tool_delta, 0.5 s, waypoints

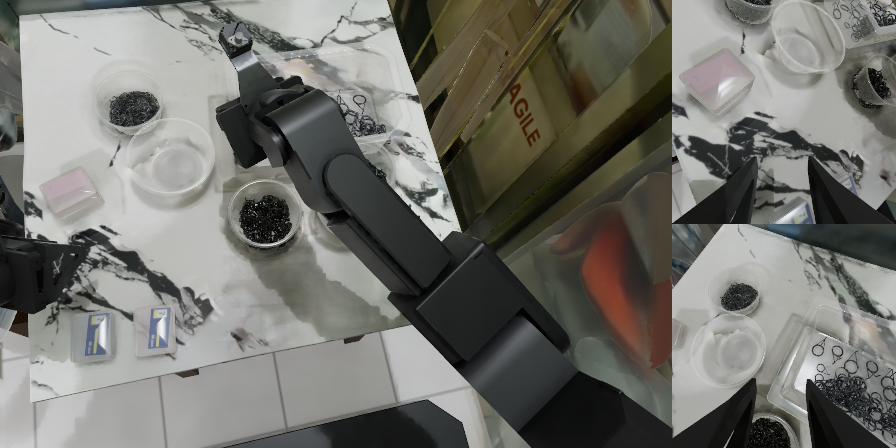R -54 565 352, -41 74 54, 81 2 58, 39. L -261 629 190, 40 73 56, 92 -34 -22, 39. Camera 718, 10 93 35, 99 -10 0

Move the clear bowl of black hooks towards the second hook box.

R491571528481487520486 L557489531514500480486
